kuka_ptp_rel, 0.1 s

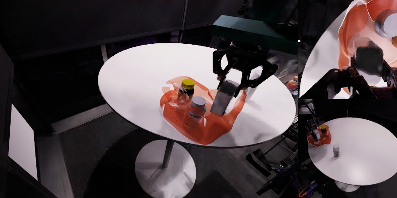R joints 3 3 17 -145 3 148 95, 432 156 134, 1 0 -100, 97 24 1, 41. Camera 282 521 350, 64 -44 -63, -54 -84 4

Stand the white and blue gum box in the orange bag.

PTP_REL {A1 0.27, A2 1.31, A3 -0.34, A4 0.06, A5 -0.69, A6 1.20, A7 0.48}
GRIP(1.0)
